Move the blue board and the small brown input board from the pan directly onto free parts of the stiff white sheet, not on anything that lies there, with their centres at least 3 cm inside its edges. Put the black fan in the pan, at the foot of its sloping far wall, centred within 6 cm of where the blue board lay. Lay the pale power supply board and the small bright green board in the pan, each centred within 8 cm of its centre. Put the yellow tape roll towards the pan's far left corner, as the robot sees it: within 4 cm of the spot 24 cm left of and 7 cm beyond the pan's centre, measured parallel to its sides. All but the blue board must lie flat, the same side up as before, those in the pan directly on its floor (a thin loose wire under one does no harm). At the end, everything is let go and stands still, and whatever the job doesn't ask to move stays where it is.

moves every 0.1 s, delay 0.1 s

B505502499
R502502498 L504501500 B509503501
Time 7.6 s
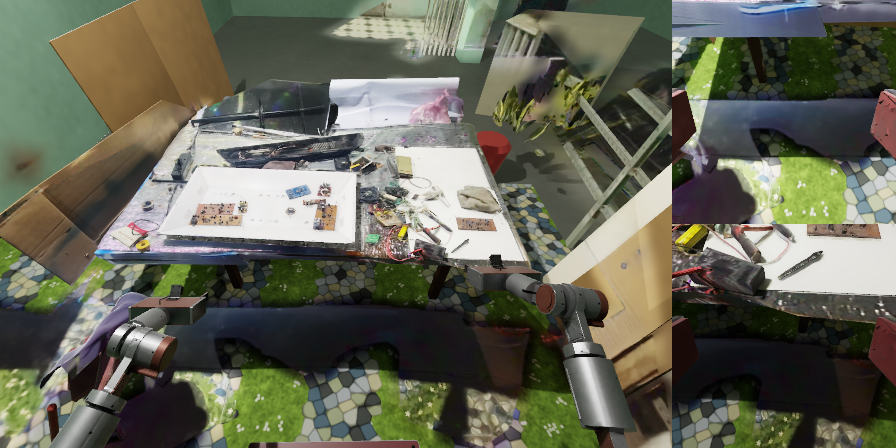C546 R608695390500568574600499501084e613656253 L395705372499568573600501501084e392659234 E500547

R502502498 L504501500 B514505502
L502501499 B517506502
B519507502
B519508503
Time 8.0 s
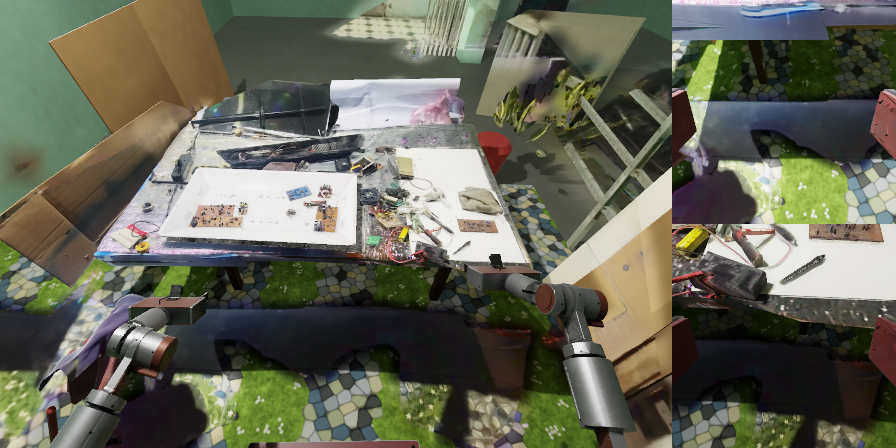C546 R609694392500567574600499501084e613655254 L396704374499568573600501501084e393658236 E500547

B519508503
B519508503
B519508503
B519508503
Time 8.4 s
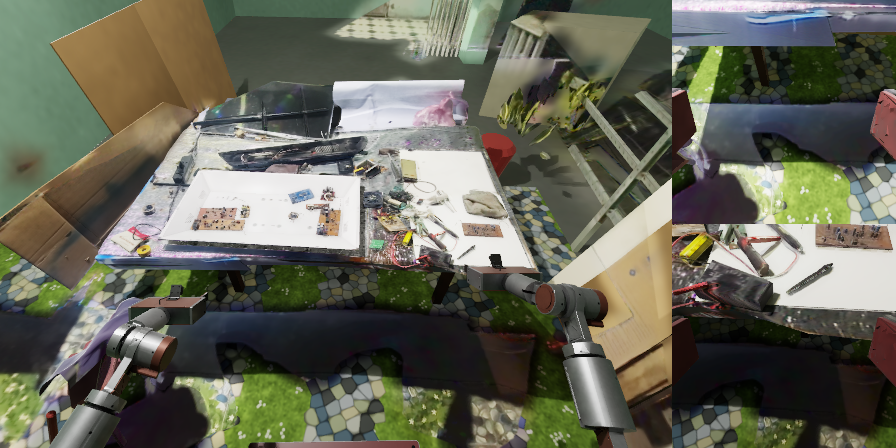C546 R608695393500567574600499501084e612655256 L395705376499568573600501500084e392658238 E500547

B519508503
B519508503
B519508503
B519508503
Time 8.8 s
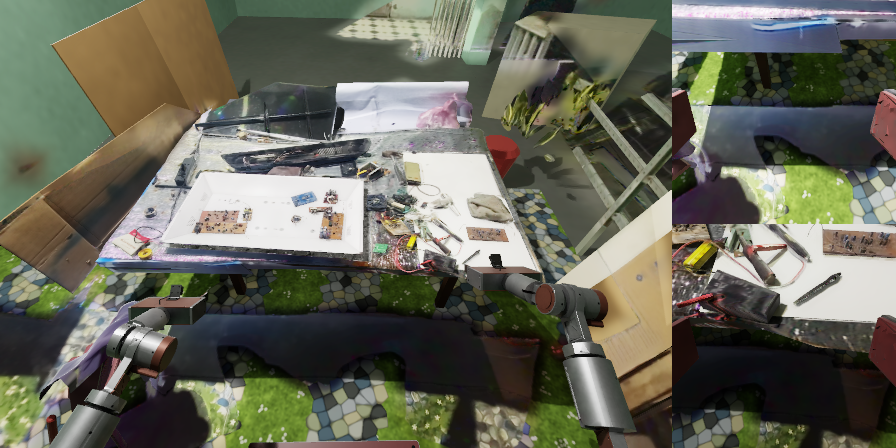C546 R606695394499567574600499502084e611656256 L393706374499568573600501501084e391659236 E500547

B519507504
B519507504
B519507503
B519508503
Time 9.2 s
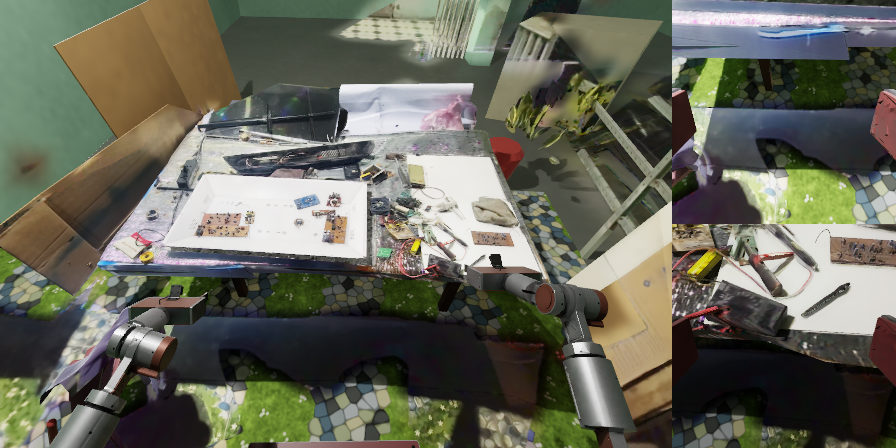C546 R606696393500567574600499501084e610657255 L393706376499568573600501500084e389660238 E500547

B519508503
B519508503
B519508503
B519508503
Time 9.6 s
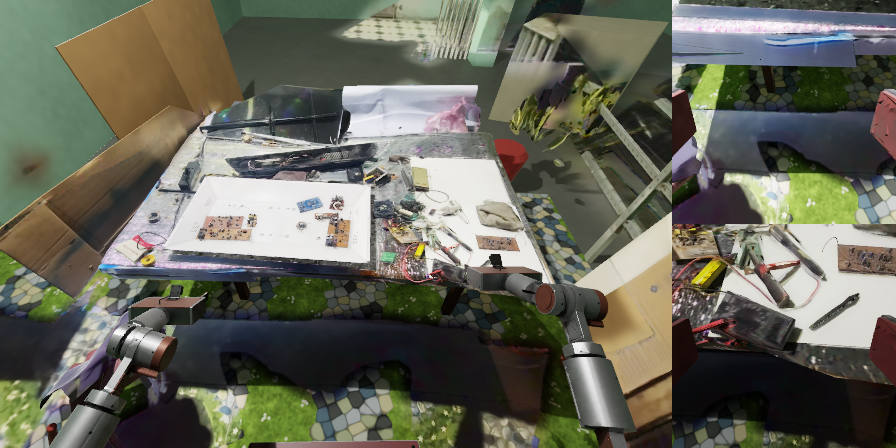C545 R609694393501567574600499500084e612655255 L396704378500568573600501499084e391657240 E500547

B519508503
B519508503
B519508504
B519508504
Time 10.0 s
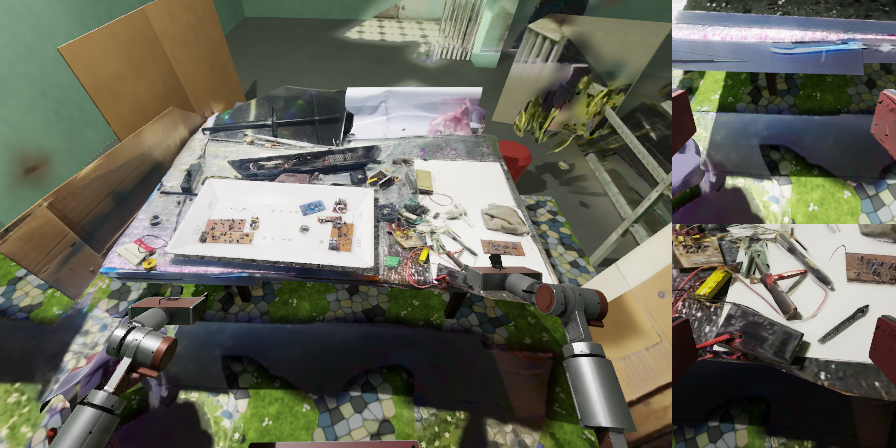C546 R609694393499567574600499502084e614654255 L396704374499568573600501501084e394657235 E500547

B519507503
B519507503
B519507503
B519508503
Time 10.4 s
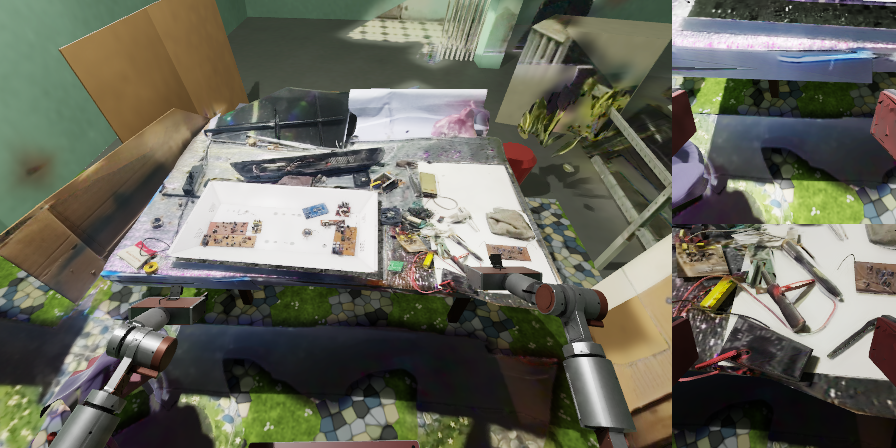C546 R603693393500567574600499501084e607654255 L390703375499568573600501501084e387657237 E500547

B519508503
B519508503
B519508503
B519508503
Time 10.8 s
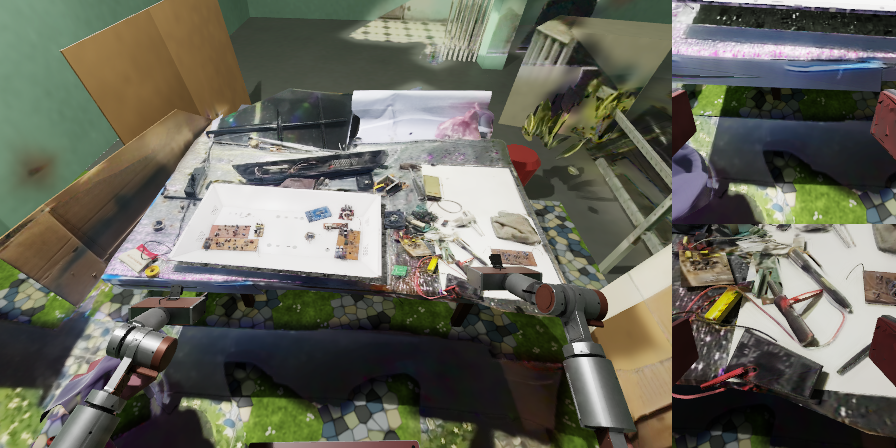C546 R609689395500567574600499501084e613649257 L395699378499568573600501500084e392652240 E500547

B519508504
B519508504
B519507503
B519507503
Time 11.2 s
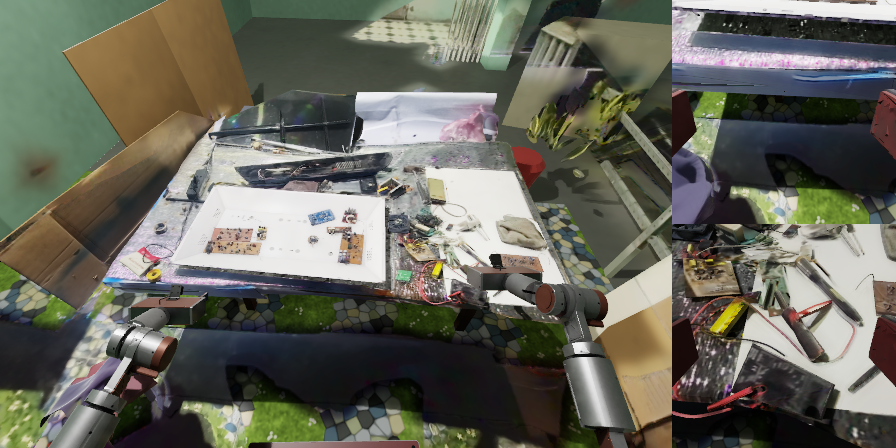C546 R610696391500567574600499501084e614657254 L397706374499568573600501501084e394659236 E500547

B519507503
B519508503
B519508504
B519508503
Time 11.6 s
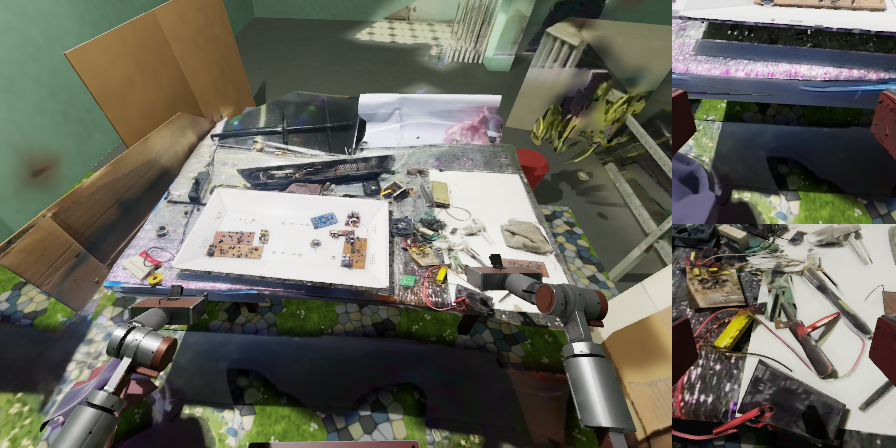C547 R606694390500567574600499501084e610655252 L392704373499568573600501500084e389658234 E500547

B519508503
B520508503
B520508503
B520508503
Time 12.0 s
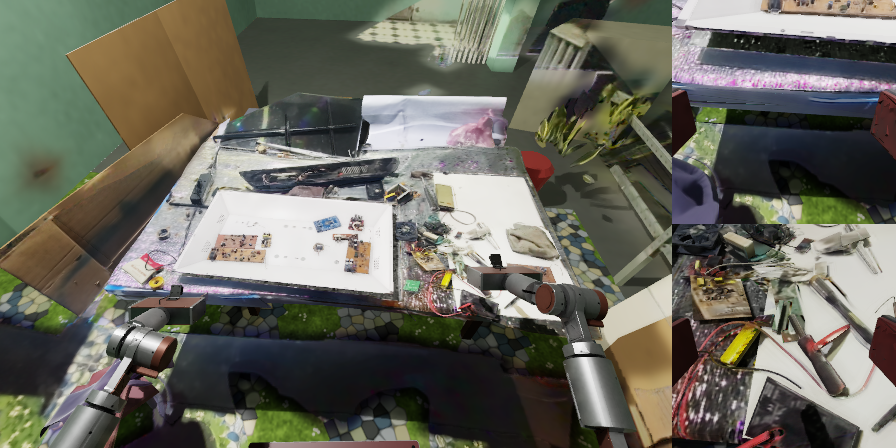C546 R604693392500567574600499501084e608654254 L391704375499568573600501500084e387657237 E500547

B519508504
B519507504
B519507503
B519507503
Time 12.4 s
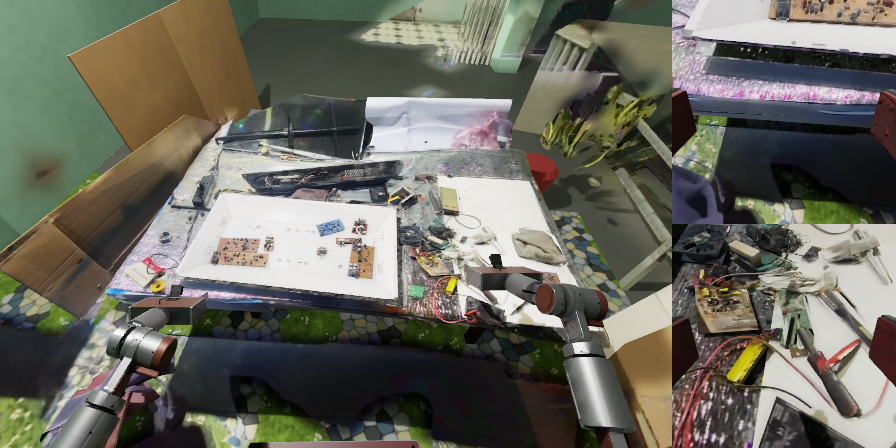C546 R607691392500567574600499501084e611652255 L394702375499568573600501500084e391655237 E500547

B519508503
B519508503
B519508503
B519508503
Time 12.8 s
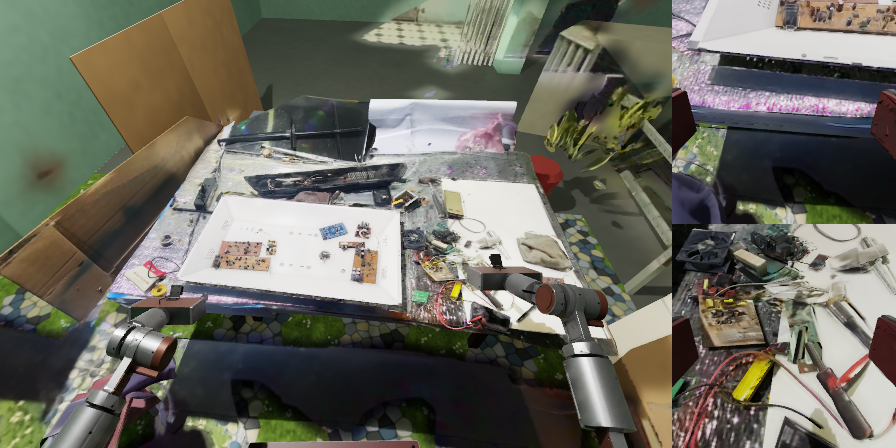C546 R607693389500567574600499501084e611654251 L394703371499568573600501501084e391657233 E500547

B519508503
B519508503
B519507504
B519507504
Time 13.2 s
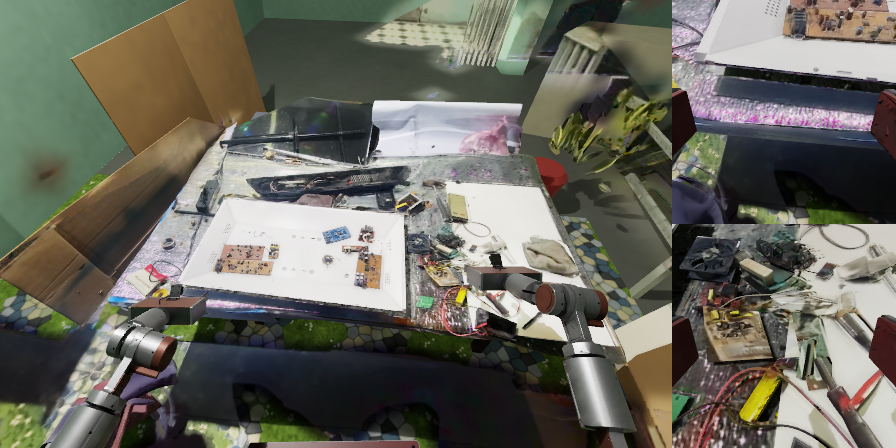C546 R607694390501567574600499500084e609655252 L394704376500568573600501499084e389657238 E500547

B519507503
B519508503
B519508503
B519508503
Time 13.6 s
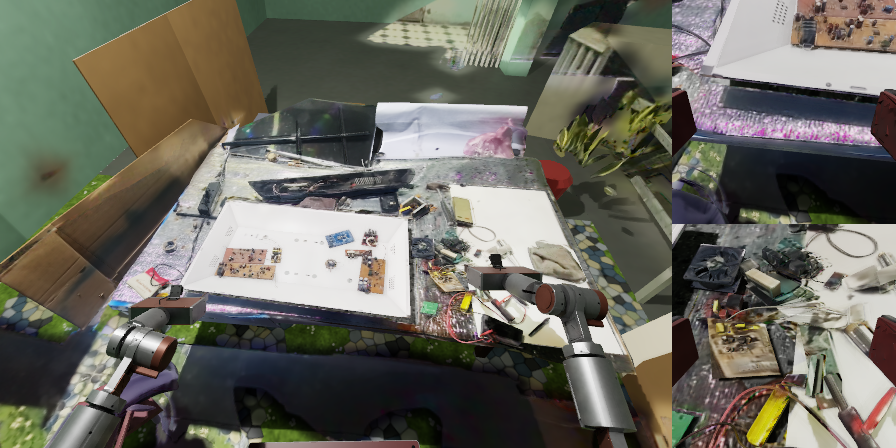C546 R606694391500567574600499501084e610654253 L393704374499568573600501500084e389657236 E500547

B519508503
B519508503
B519508504
B519507503
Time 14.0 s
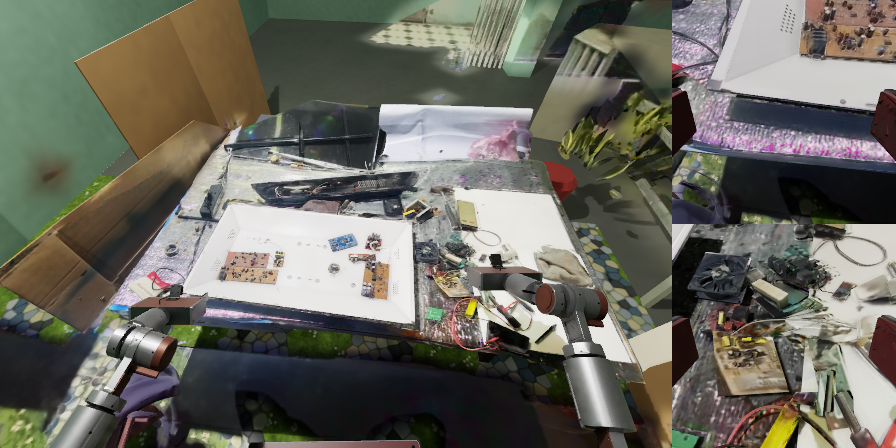C546 R610691395500567574600499501084e614652257 L396701377499568573600501501084e393654239 E500547

B520507503
B520507503
B520508503
B519508503
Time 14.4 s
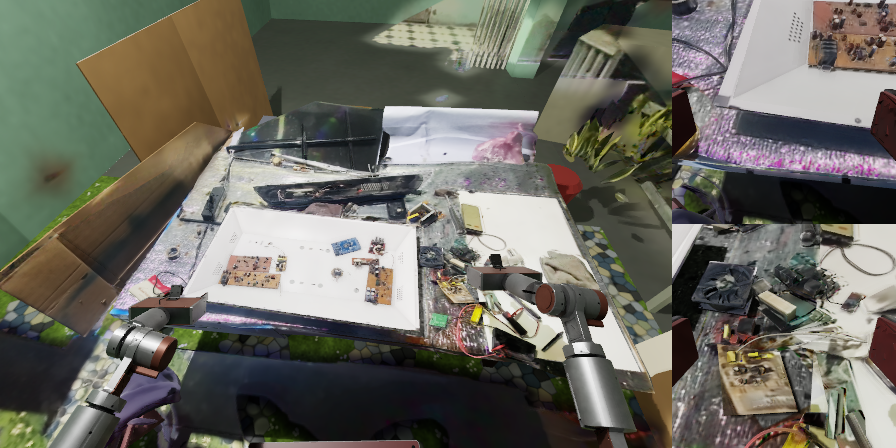C546 R606693391500567574600499501084e610653254 L393703374499568573600501500084e390656236 E500547

B519508503
B519508504
B519508503
B519508503
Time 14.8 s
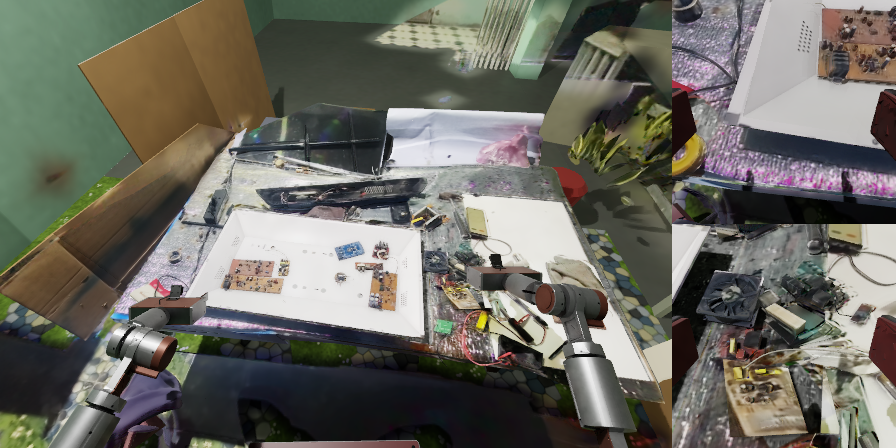C546 R608694393500567574600499501084e612655256 L394705375499568573600501501084e392658237 E500547

B519507503
B519507503
B519507504
B519508504
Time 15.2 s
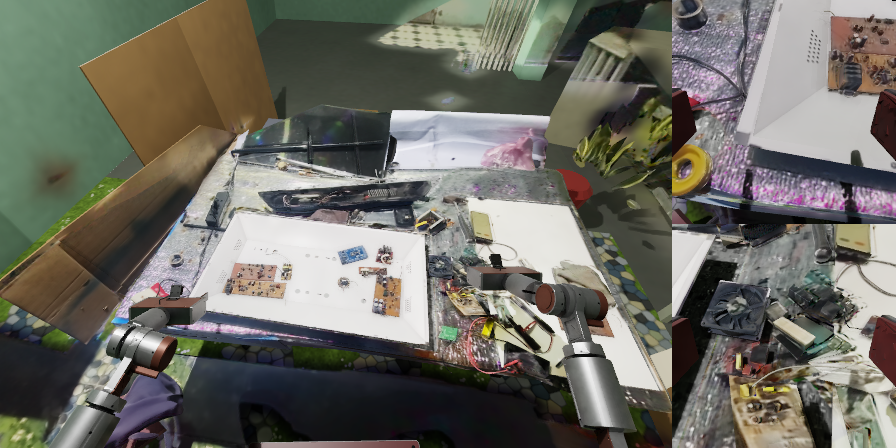C546 R608694393501567574600499500084e611654255 L394704377500568573600501500084e390657239 E500547

B519508503
B519508503
B519508503
B519507503
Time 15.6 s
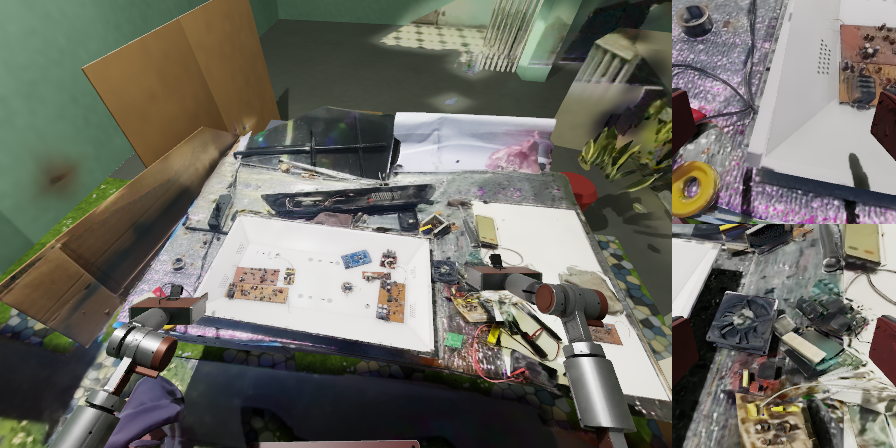C546 R608695393499567574600499502084e613656255 L394705374499568573600501501084e392658236 E500547

B519507503
B519507503
B519508503
B519508503
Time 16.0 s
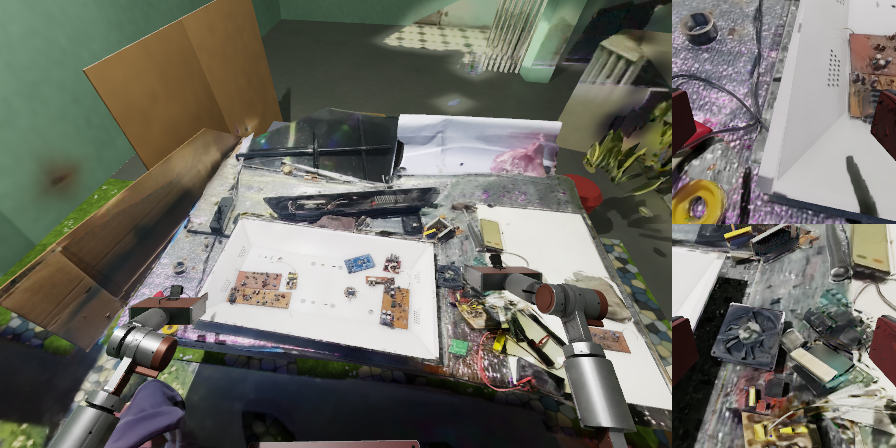C547 R610695391499567574600499502084e615656253 L397706371499568573600501501084e395659233 E500547

B520508504
B520508504
B520507504
B519507503
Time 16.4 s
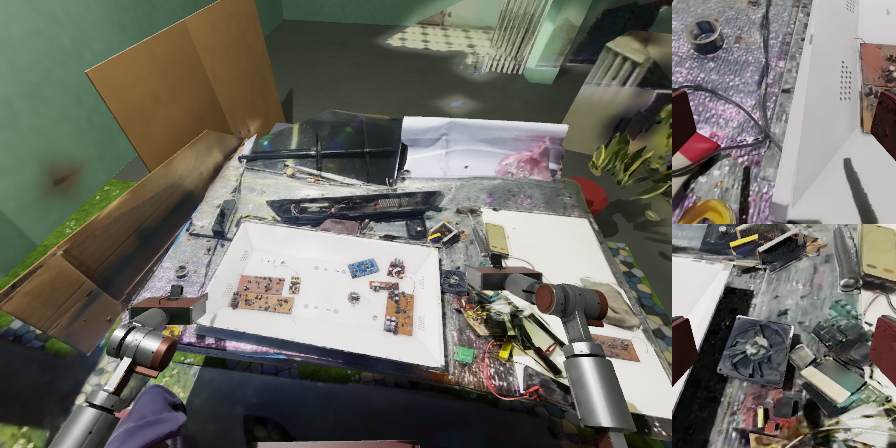C545 R606691396500567574600499501084e610652259 L393701380499568573600501500084e389654241 E500547

B519507503
B519508503
B519508503
B519508503
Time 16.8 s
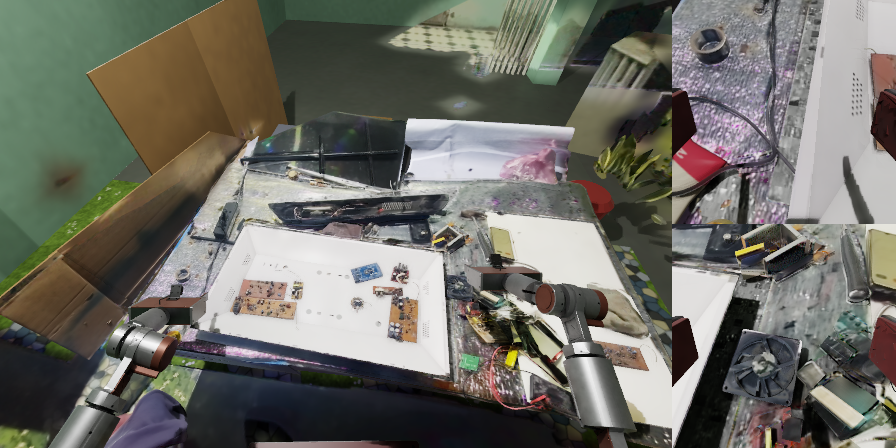C546 R608696397500567574600499501084e612657259 L395706380499568573600501500084e391660242 E500547

B519508503
B519508503
B519507503
B519507503
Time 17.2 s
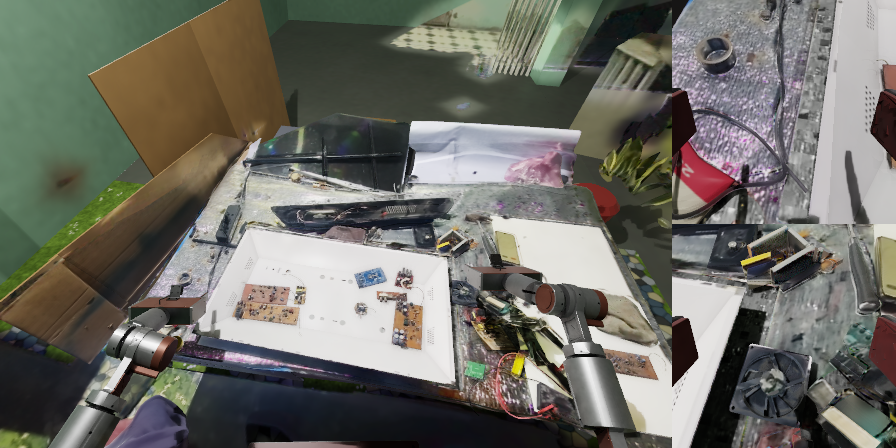C546 R608694395499567574600499502084e614654257 L395704375498568573600501501084e393657237 E500547

B519507504
B519508504
B519508503
B520508503
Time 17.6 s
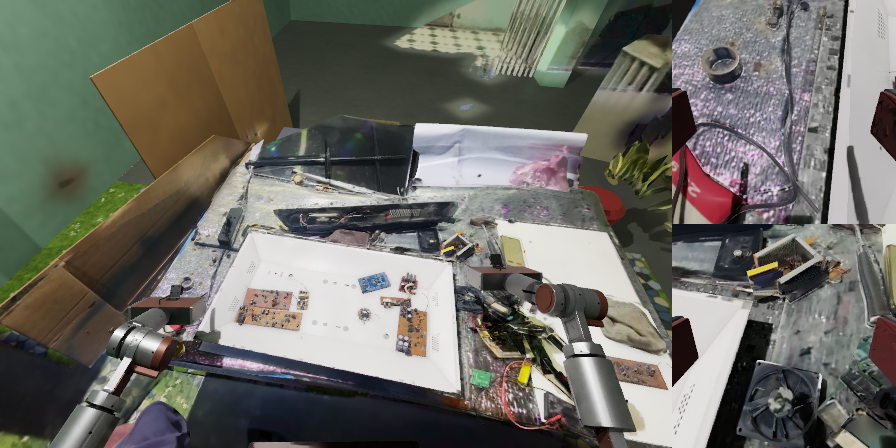C546 R606694397499567574600499502084e611654259 L393704378499568573600501501084e390657240 E500547

B520508503
B520507503
B519507503
B519507503
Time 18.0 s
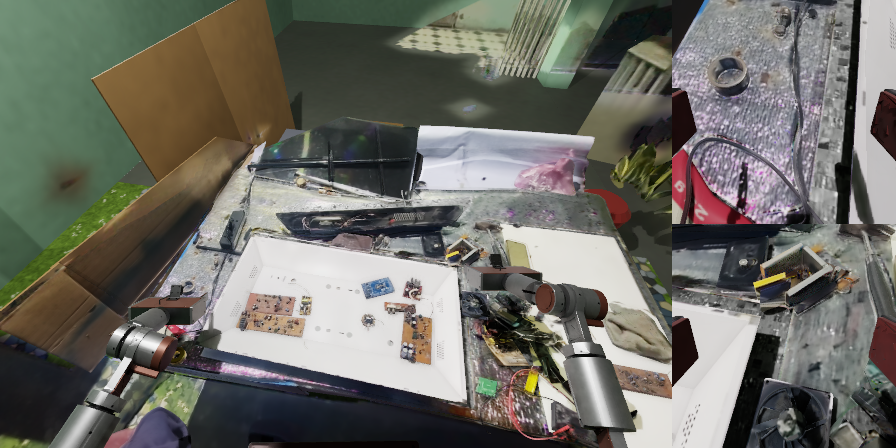C546 R607694391500567574600499501084e611655253 L394704374499568573600501500084e390657236 E500547

B519508503
B519508503
B519508503
B519508504
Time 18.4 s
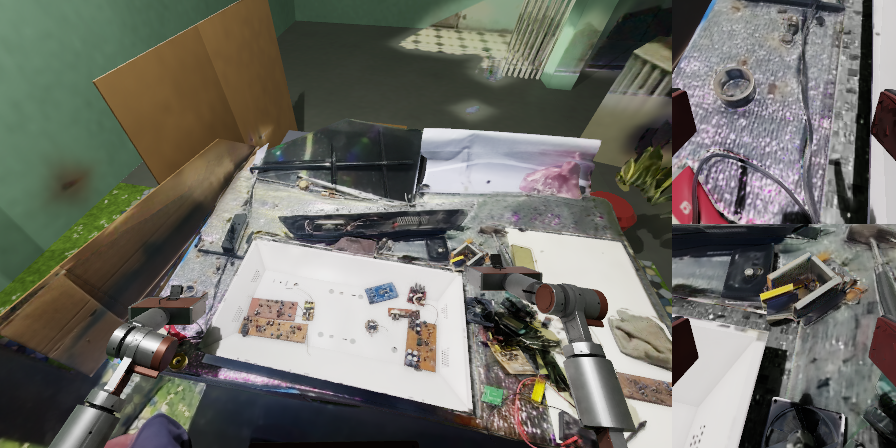C545 R607690398500567574600499501084e612651260 L394701380499568573600501501084e392654242 E500547

B519507504
B519507503
B519507503
B519508503
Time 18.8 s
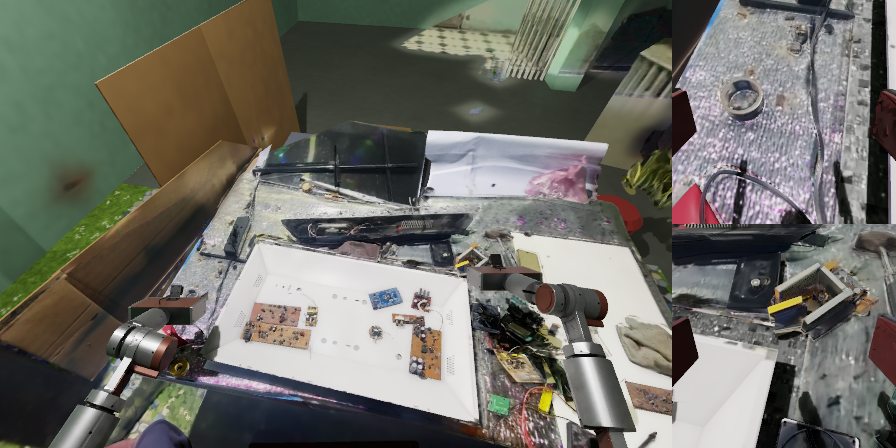C546 R607695393499567574600499502084e612656255 L394705373499568573600501501084e391658235 E500547

B519508503
B520508503
B520507503
B520507503
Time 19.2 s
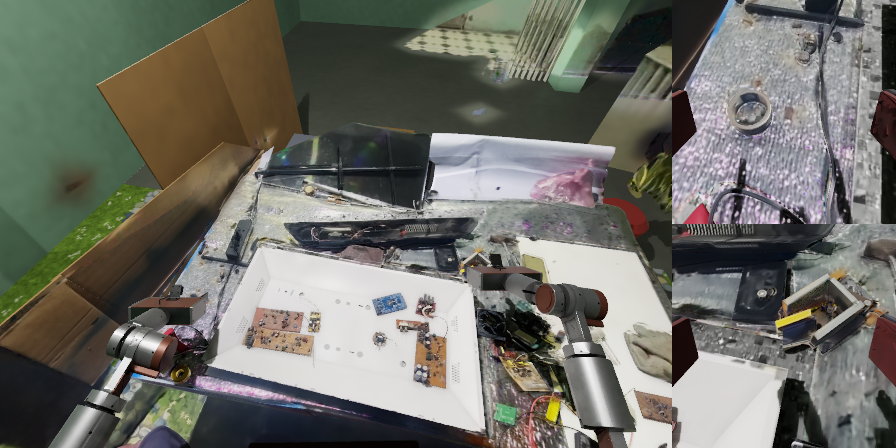C545 R608692395499567574600499502084e613652258 L395702376499568573600501501084e392655238 E500547

B519507503
B519508503
B519508503
B519508504
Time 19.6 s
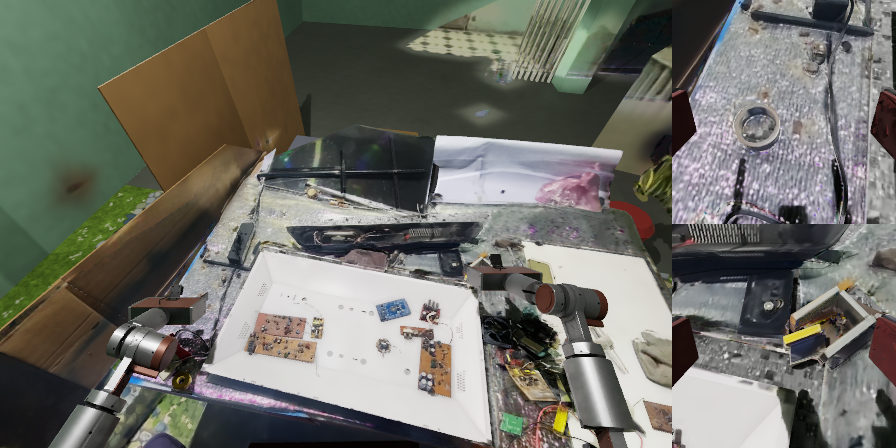C546 R609696392499567574600499502084e614657254 L396706373499568573600501501084e393659235 E500547

B519508504
B519507503
B519507503
B519507503
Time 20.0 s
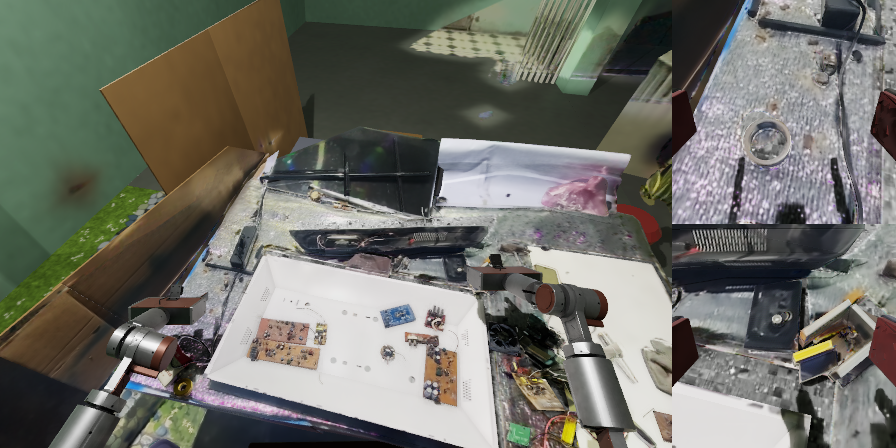C546 R607694393501567574600499500084e609654255 L393704378500568573600501499084e388657239 E500547

B519507503
B520508503
B520508503
B520508503
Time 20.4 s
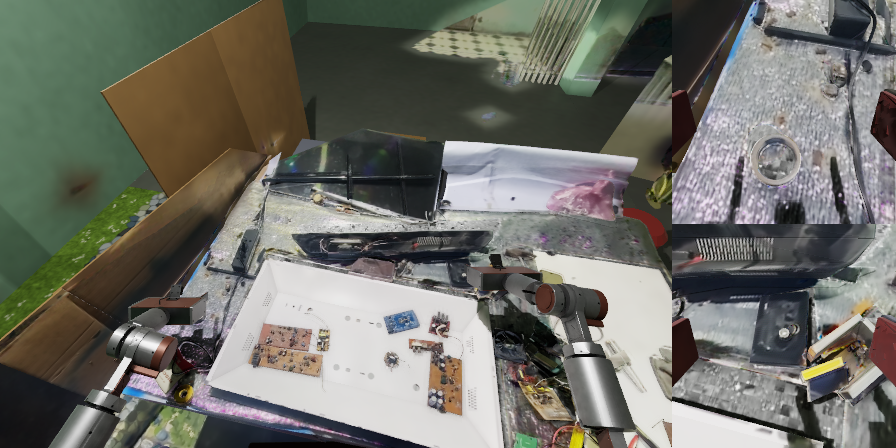C547 R607695386500567574600499500084e610656248 L394705370500568573600501500084e390658232 E500547

B515506503
B510504502
B505503501
hold
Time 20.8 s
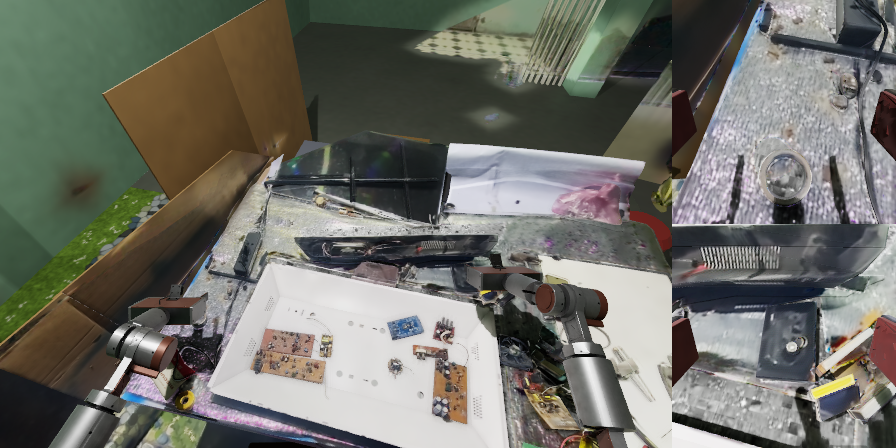C546 R608694394499567574600499502084e613655256 L395705374498568573600501502084e393658236 E500547

hold
hold
R496501500499498499500e499500501
R486504498498494497500e498500503
R472508495496489494500e497500504
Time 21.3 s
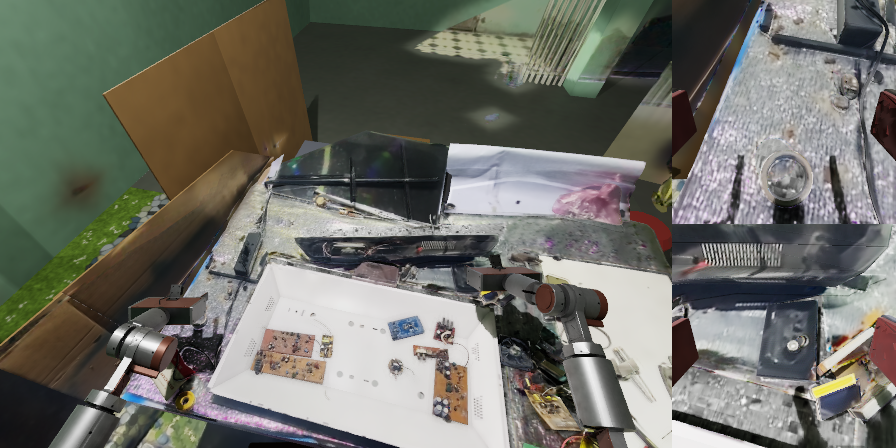C546 R607695393498568573600497504084e613655256 L395705374498568573600501502084e393658236 E500547

R460511492494483490500e495500507
R451513488493478488500e493500508
R445514484492475486500e492499510
R442515479492472484500e491499511
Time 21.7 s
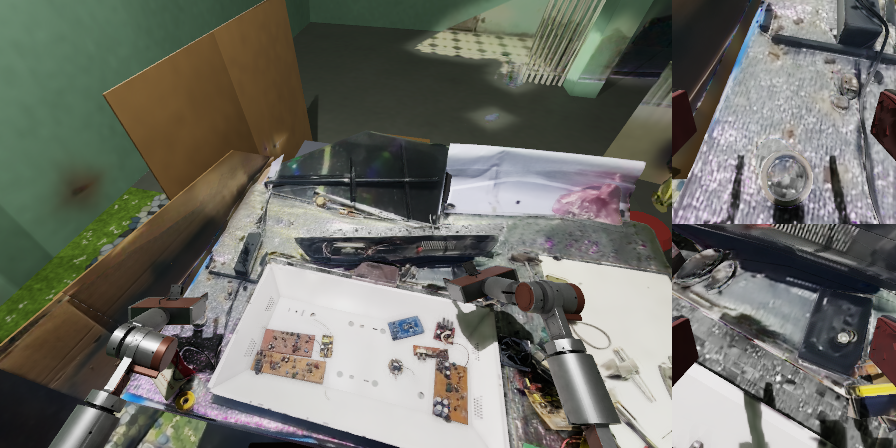C546 R589700388491576565593483533084e611655258 L395705374498568573600501502084e393658236 E500547

R441515475492469483500e491499512
R443515471492467482500e491498513
R448514468492466482500e491498513
R454513467492466483500e491498513
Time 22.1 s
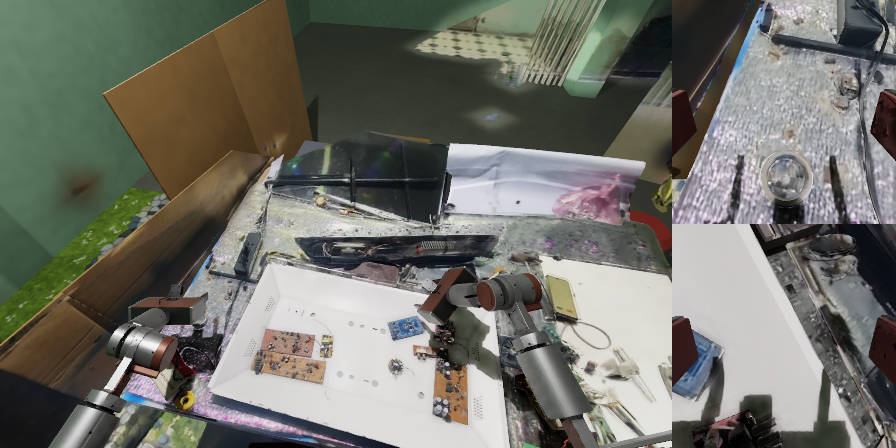C546 R567707377486585551564469570084e608655262 L395705374498568573600501502084e393658236 E500547

R461512466493466483500e492498512
R468510467494468484500e493498511
R475508470494472486500e493498510
R481506474495476488500e494498509
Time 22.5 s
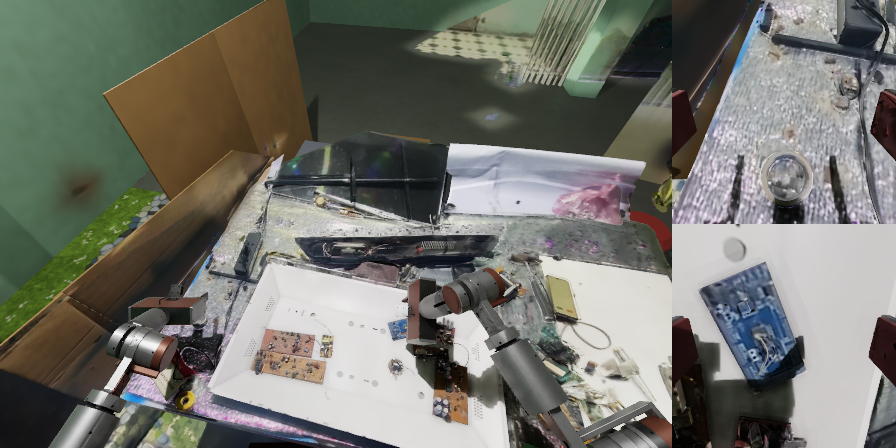C546 R549713360488594532505468595084e604654268 L395705374498568573600501502084e393658236 E500547

R486505478496480490500e496498507
R491503484497485493500e497499505
R495501492499492496500e498499503
R499501497e500500501
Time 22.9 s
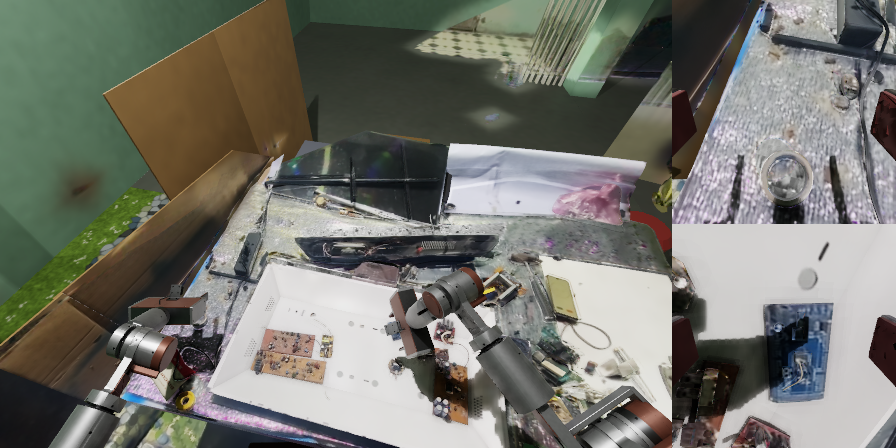C546 R544715351493597525475474593084e602653270 L395705374498568573600501502084e393658236 E500547

hold
hold
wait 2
R504507505e501499503
R512519513499501500500e502498505
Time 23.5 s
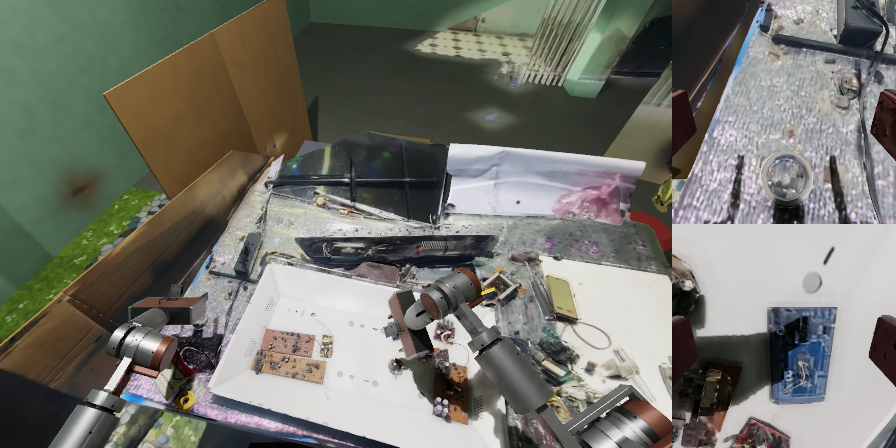C546 R544715351494597525474474593084e602653271 L395705374498568573600501502084e393658236 E500547

R514521514e501498506
R507510507e501499503
R501502501
hold
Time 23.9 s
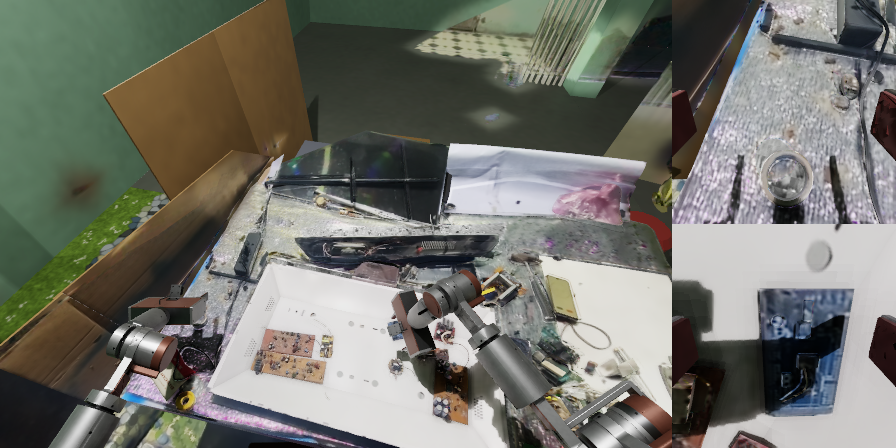C546 R547722354494597524474476593084e603652272 L395705374498568573600501502084e393658236 E500547

hold
hold
R501505503499501500460
R501511505499501500460
R500510504500500500474
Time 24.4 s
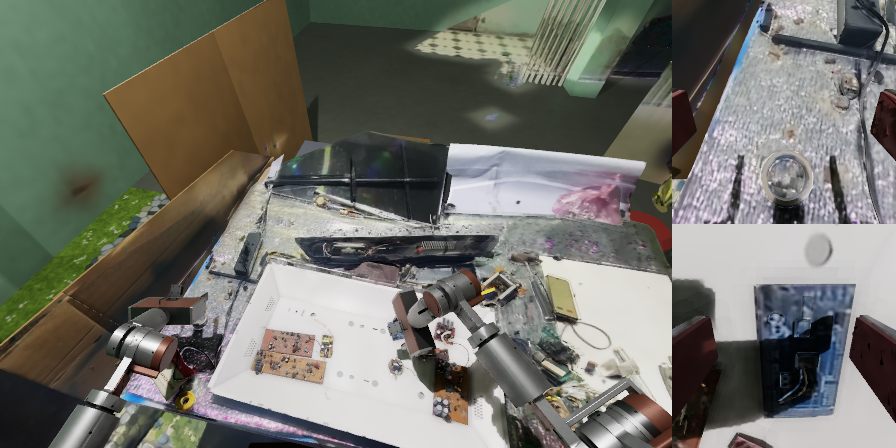C546 R548723355495597523475476594057e602652273 L395705374498568573600501502084e393658236 E500547

R499506502500500500489
R499504501500500500495
R500504501
R500503501
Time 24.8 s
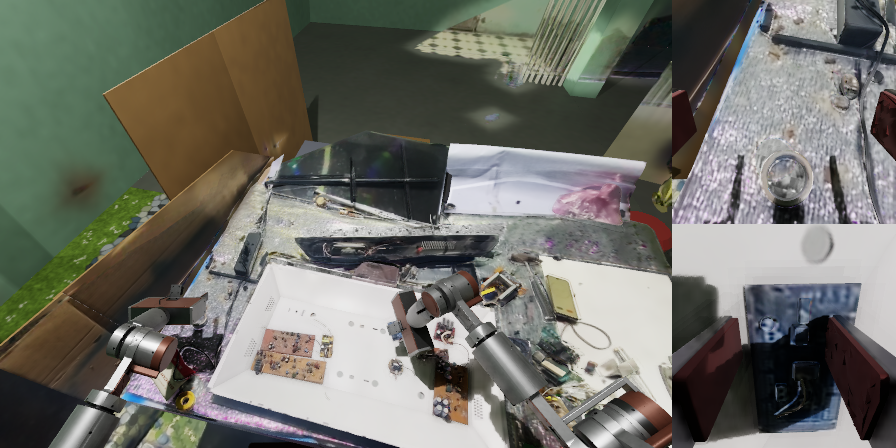C546 R548726357494597524475476594040e602652273 L395705374498568573600501502084e393658236 E500547

R500502501500500500461
R500501500500500500461
R500500500500500500478
R499500500500500500479
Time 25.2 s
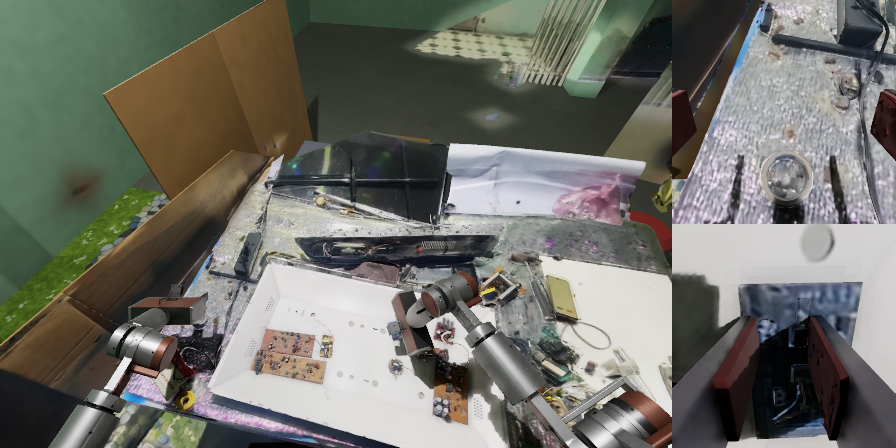C546 R548727357494597524475476594023e601652273 L395705374498568573600501502084e393658236 E500547

R499500500500500500479
R500494499
R500488499
R501486499
R501486499
R500487499
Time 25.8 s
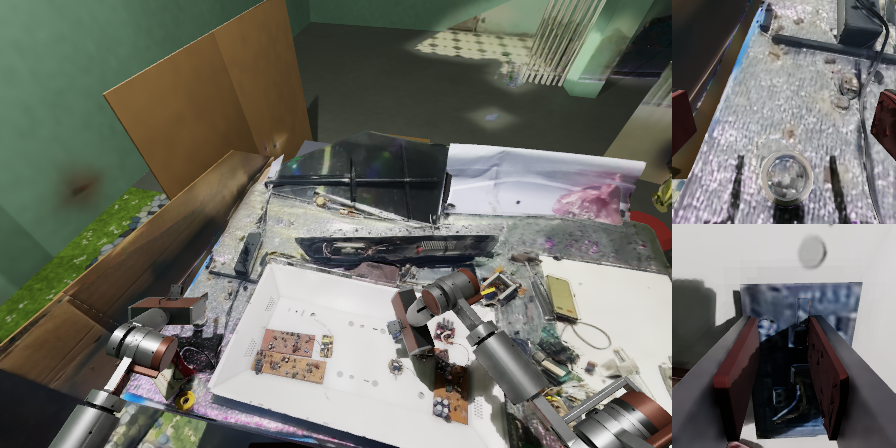C546 R547722356495597523474476594023e602652273 L395705374498568573600501502084e393658236 E500547

R500491499
R500490499
R500487500
R500487501
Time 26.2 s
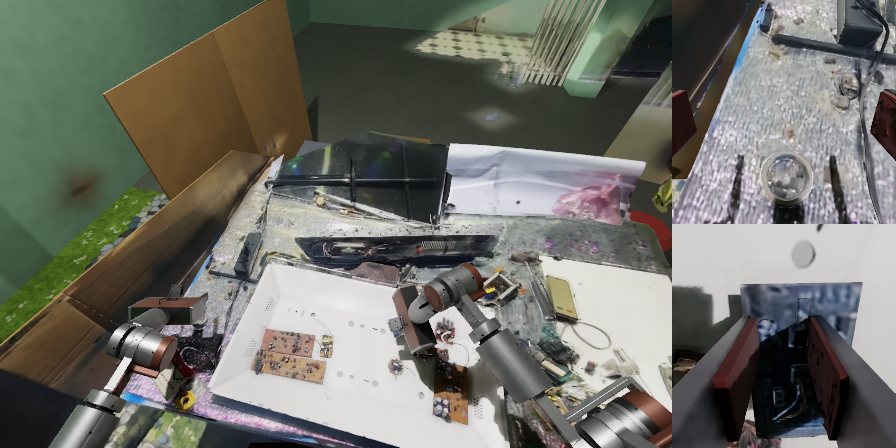C546 R548717356495597523474476594023e602651274 L395705374498568573600501502084e393658236 E500547

R500487500
R500486500
R500490500
R499490500
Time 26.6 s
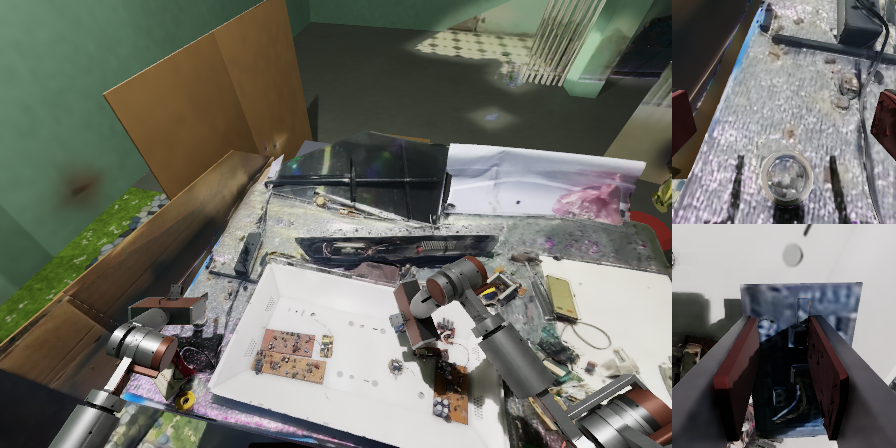C546 R548712356495597523474476594023e603651275 L395705374498568573600501502084e393658236 E500547

R499487500
R500486501
R500487500
R500486500
